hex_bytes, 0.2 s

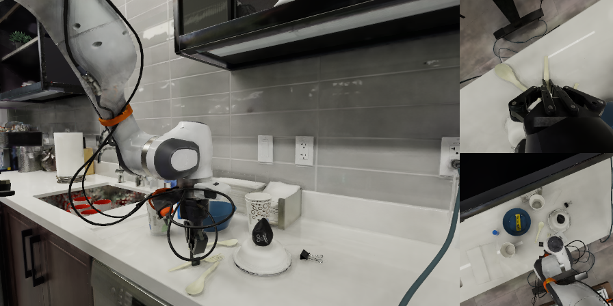R -90 331 602, -1 100 1, -41 -1 91, 12. Camera 345, 0 10 100, 100 1 0

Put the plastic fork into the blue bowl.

8028537757FD80A802FFF
